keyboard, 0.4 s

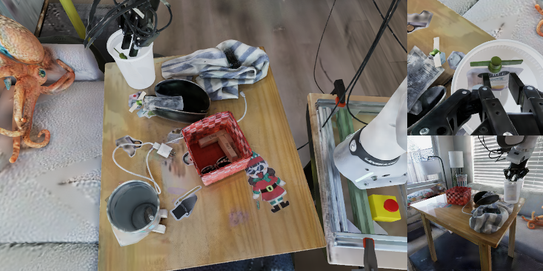R -193 522 518, -41 85 -34, -68 -4 73, 29. Camera 649, 0 89 45, 100 0 0

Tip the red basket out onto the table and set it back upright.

> d11 r31 w8
